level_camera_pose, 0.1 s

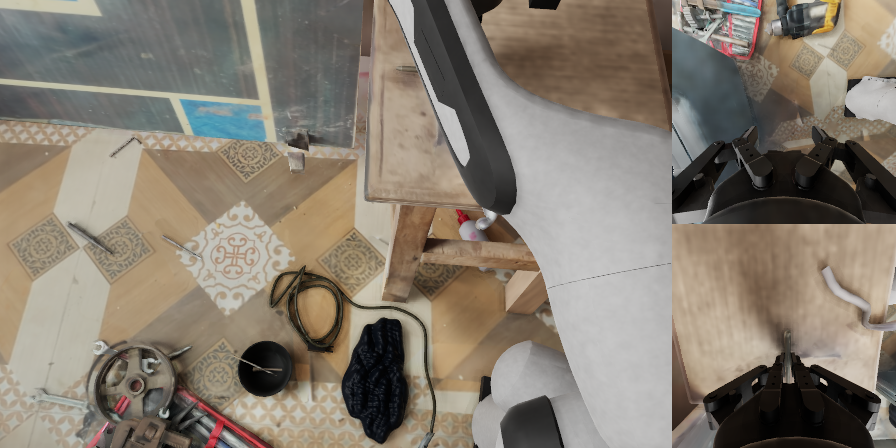R 135 510 432, 1 100 -2, -11 -2 -99, 9. L -129 731 -424, -4 100 -1, 96 3 -27, 85. Camera 1057, 0 92 40, 100 0 0
R534627358501600498489498401009 L468683144496600499596503473085

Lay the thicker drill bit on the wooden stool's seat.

R535628357500600500490500401000
